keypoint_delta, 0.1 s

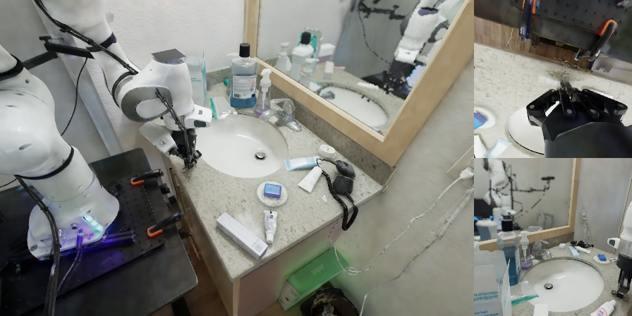R -151 550 531, 0 100 -1, -71 1 71, 11. Camera 572, 1 70 71, 100 -2 0

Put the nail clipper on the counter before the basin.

R507505504493501508508501493
